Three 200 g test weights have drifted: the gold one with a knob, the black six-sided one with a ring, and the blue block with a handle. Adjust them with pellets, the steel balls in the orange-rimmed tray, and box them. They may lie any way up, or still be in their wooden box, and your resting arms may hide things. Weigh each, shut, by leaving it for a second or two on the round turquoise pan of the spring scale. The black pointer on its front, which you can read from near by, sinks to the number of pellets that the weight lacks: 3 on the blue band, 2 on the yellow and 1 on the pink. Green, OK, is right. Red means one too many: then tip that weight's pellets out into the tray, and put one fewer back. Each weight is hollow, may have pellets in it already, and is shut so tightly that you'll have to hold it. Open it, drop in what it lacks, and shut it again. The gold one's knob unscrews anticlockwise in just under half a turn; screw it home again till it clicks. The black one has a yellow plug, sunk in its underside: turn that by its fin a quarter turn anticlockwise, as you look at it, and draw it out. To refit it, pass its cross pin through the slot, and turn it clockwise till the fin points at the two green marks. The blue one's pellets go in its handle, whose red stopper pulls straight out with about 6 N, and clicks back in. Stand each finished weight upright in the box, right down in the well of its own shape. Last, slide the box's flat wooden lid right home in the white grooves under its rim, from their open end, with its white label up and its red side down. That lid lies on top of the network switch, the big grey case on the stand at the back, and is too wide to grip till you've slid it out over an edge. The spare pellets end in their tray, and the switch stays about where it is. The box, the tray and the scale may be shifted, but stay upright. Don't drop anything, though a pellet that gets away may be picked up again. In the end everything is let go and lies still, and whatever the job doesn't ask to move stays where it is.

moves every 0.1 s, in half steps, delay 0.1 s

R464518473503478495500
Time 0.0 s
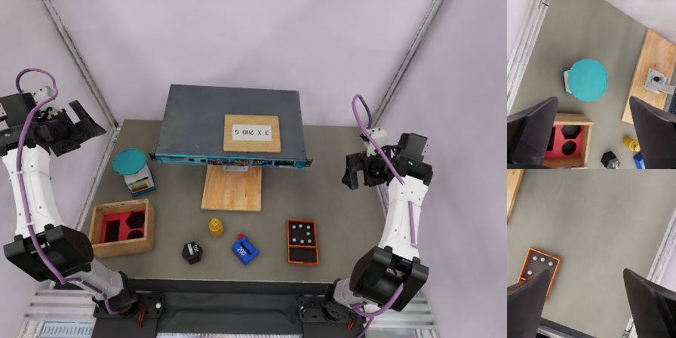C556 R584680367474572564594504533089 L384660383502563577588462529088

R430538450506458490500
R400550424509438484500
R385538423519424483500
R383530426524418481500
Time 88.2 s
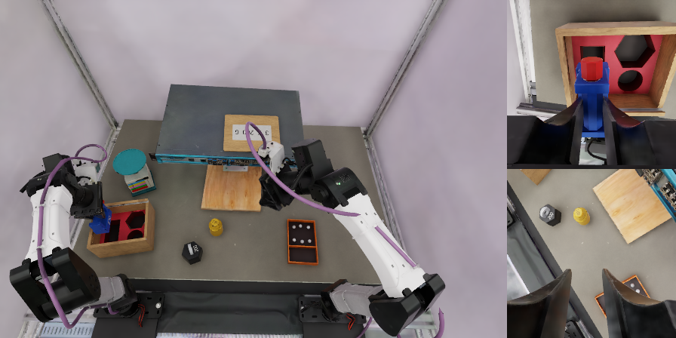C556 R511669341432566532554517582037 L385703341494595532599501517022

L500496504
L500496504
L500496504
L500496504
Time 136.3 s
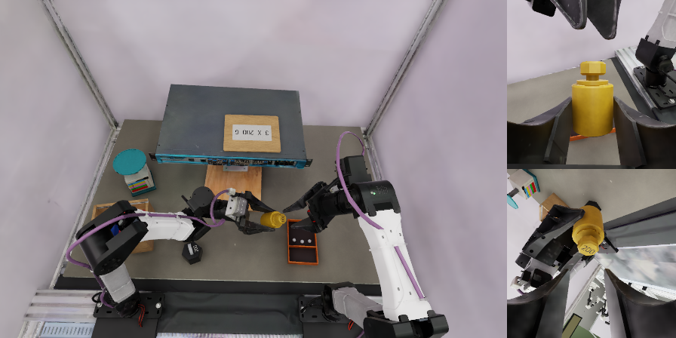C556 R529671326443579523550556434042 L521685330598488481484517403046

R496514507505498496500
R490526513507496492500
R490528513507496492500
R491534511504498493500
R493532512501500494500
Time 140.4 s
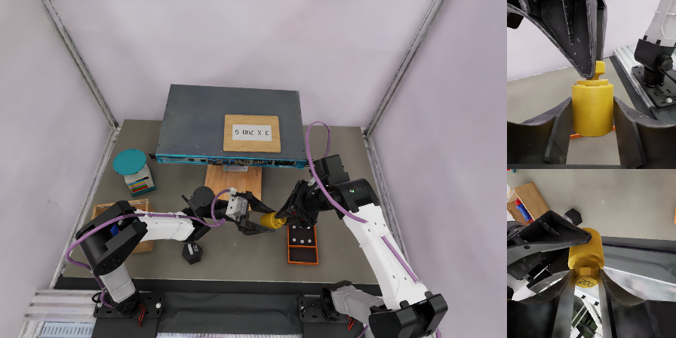C556 R524680330447581525577558474027 L521685330598489481483515403046

R497492501555414471490 L499494502
R500492500555414471490 L499496502
R500494500555412471490 L499496502
R500494500555412471490 L499496502
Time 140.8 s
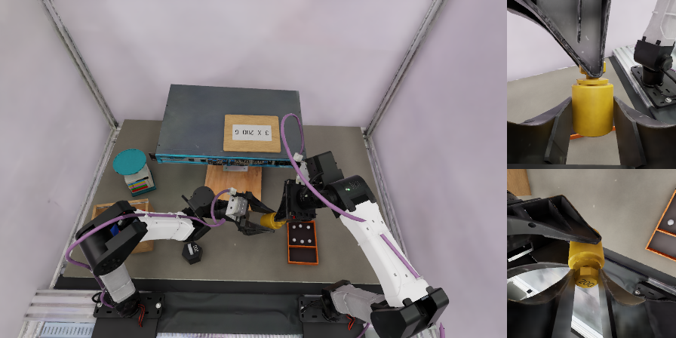C556 R523679330447581525585549520027 L521685329597489481482515403046

R500496500554414468490 L500496504
R502498501554414468490 L500498504
R503498499554414468490 L500498504
R503500499554414468490 L501498503
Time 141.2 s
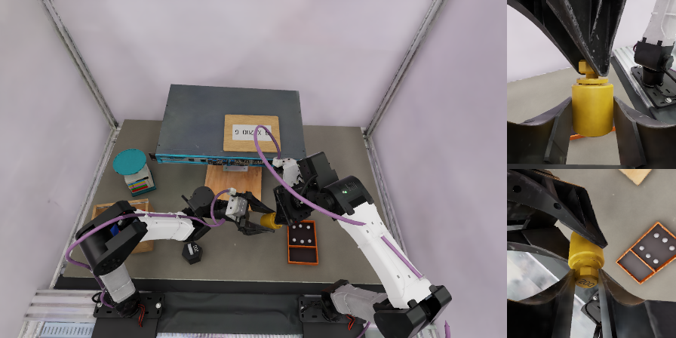C556 R522678330447581526573528562027 L521685329597489480482515403046

R504500497554416468490 L501498503
R505500498555416467490 L501498503
R505502498554416468490
R507504499553416466490
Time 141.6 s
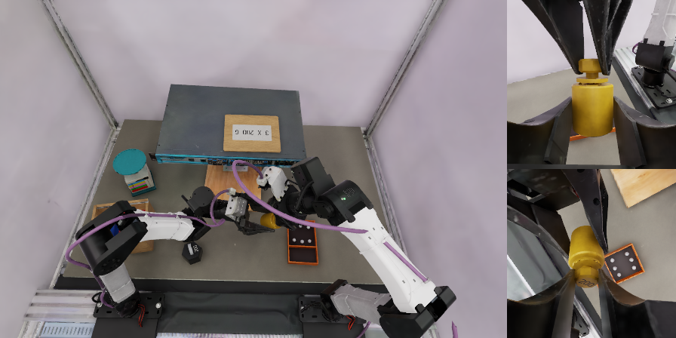C556 R521677329447580527544499590027 L521684329597488481483516403046

R508510498553416466490 L499504502
R508514498552416465490 L500508500
R510514499553418466490 L500508500
R510514499552418465490 L500508500
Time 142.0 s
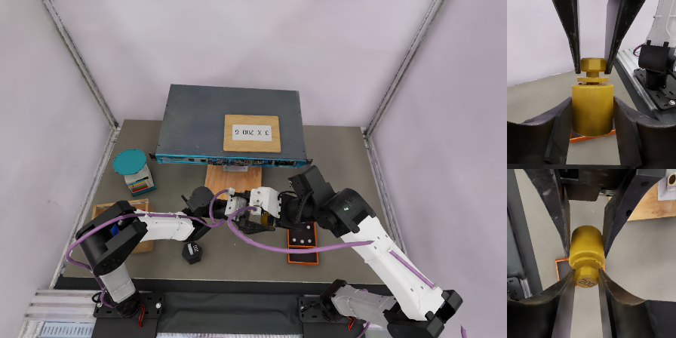C556 R521676328446580528506471595027 L521684330597487481484518403046

R510514499553418463490 L498508499
R512514500553418463490 L498508499
R512514500554418464490 L499508497
R511514501539440471490 L499508497
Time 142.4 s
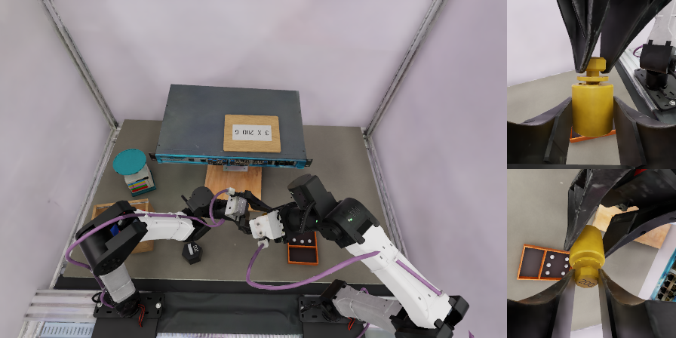C556 R521676327446579528467449580027 L521684330597487482484517403046

R508512502524462477490 L499508497
R512506500515472481490 L499508497
R517500498515474481490 L499508497
R521492496517472482490 L499508497
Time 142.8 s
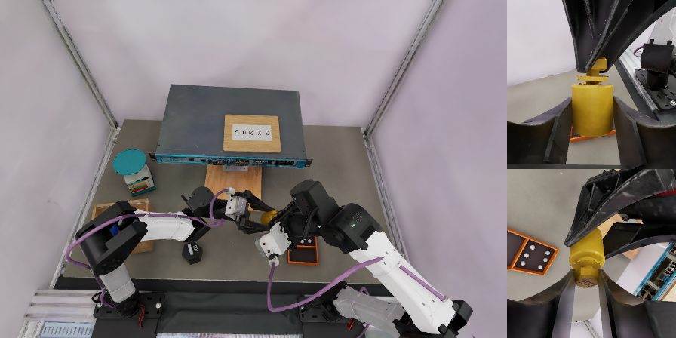C556 R521677327446579527448442563027 L521684330598487482485517403046

R523486492519472483490 L499506497
R526480489518472485490 L499506497
R529476489518474485490 L499506497
R524480493513482489490 L500506500
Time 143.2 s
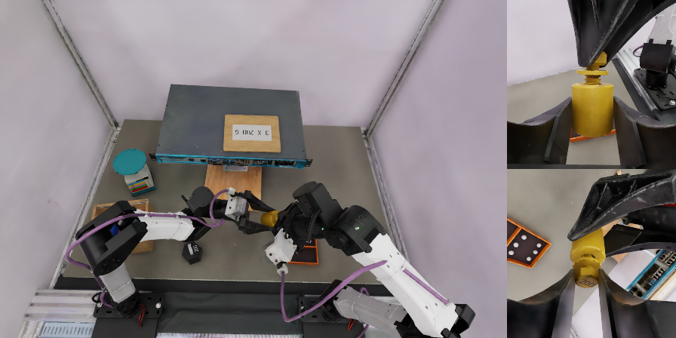C556 R523676326447580527436441550027 L521684330597487482484517403046

R516482495508488493490
R510484499505492496490
R507486499
R504486500
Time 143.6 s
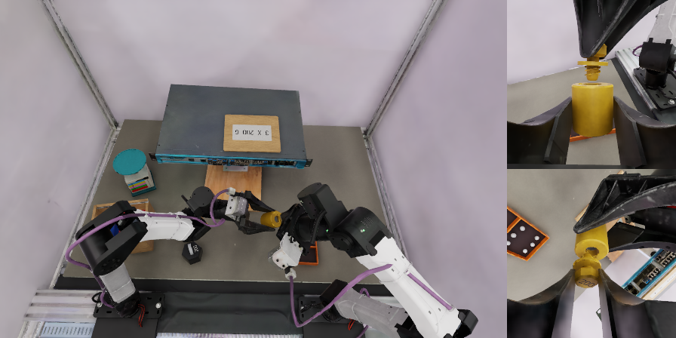C556 R525675325448581527432442544027 L521684330598488482484516403046

R504484500
R503486499
R501492498
hold
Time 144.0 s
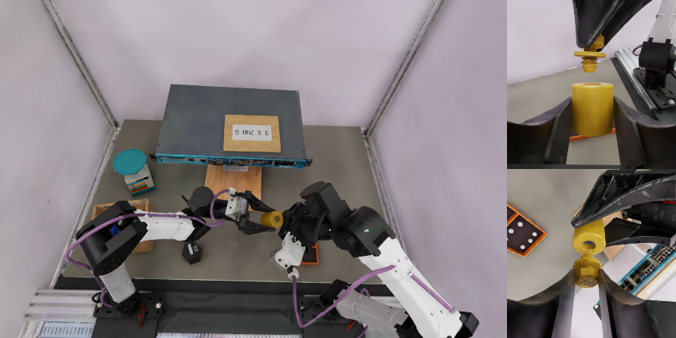C556 R526673325448581528431441542027 L521684330598488482484516403046

hold
hold
hold
hold
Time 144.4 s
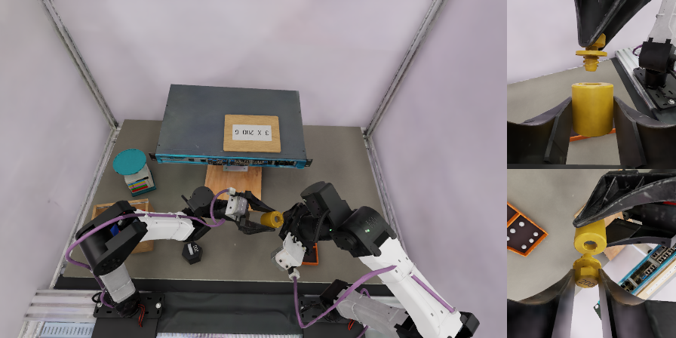C556 R526673325448581528431441542027 L521684330598488482484516403046

hold
R521496500498510499490
R544494499498518499490
R574500498496530495490
R592508494490540492490
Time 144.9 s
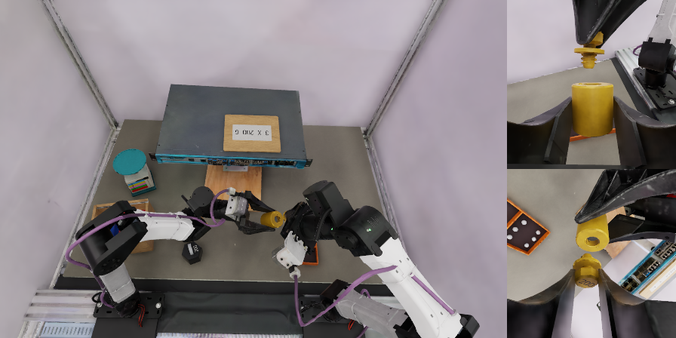C556 R529673326450581529433442546027 L521684330598488482484516403046

R602544497483548489490
R605578505475556484490
R604614507470554484490
R601644503466550483490
